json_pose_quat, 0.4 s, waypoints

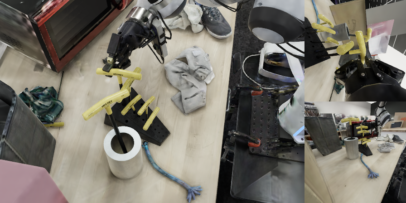R 620 102 213, 26 97 -3, 16 -2 99, 20. Camera 393 650 1026, 9 -50 -86, -98 -18 -1
{"arm": {"position": [0.620, 0.102, 0.213], "rotation": [0.035, 0.152, 0.700, 0.697], "gripper": 0.020}}

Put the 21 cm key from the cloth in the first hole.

{"arm": {"position": [0.620, 0.104, 0.197], "rotation": [0.033, 0.151, 0.697, 0.700], "gripper": 0.000}}
